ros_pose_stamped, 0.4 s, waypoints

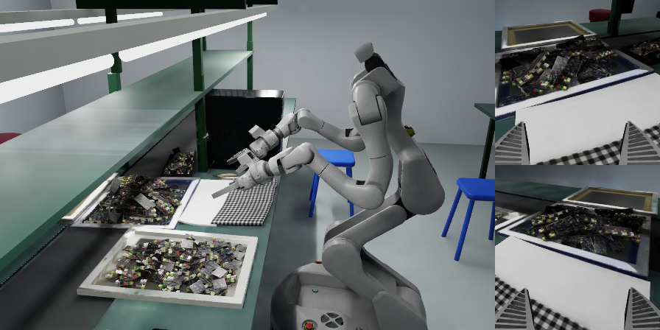R 555 -128 121, 71 47 -53, 55 -84 0, 119. L 531 139 117, 82 -23 -53, -27 -96 0, 119. Base. Camera 53 1759 841, 21 -91 -34, -97 -23 0
right_pose: {position: {x: 0.5554, y: -0.1282, z: 0.1210}, orientation: {x: -0.838, y: -0.251, z: -0.465, w: 0.139}}
right_gripper: {position: 0.1190}
left_pose: {position: {x: 0.5305, y: 0.1388, z: 0.1172}, orientation: {x: 0.866, y: -0.119, z: 0.481, w: 0.067}}
left_gripper: {position: 0.1192}
base: {forward: 0.0000, left: 0.0000, turn_left: 0.000}

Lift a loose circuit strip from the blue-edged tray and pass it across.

right_pose: {position: {x: 0.5554, y: -0.1283, z: 0.1210}, orientation: {x: -0.838, y: -0.250, z: -0.465, w: 0.139}}
left_pose: {position: {x: 0.5306, y: 0.1389, z: 0.1173}, orientation: {x: 0.866, y: -0.119, z: 0.481, w: 0.066}}
base: {forward: 0.0187, left: 0.0066, turn_left: -0.006}
